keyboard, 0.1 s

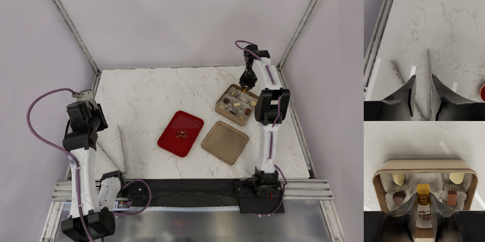R 306 847 689, 21 94 27, 80 -1 -60, 18. L -369 711 428, -20 58 79, 97 0 25, 23. Camera 945, -3 86 50, 100 4 0

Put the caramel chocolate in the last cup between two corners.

R> d1 f1 w2 i1 x14
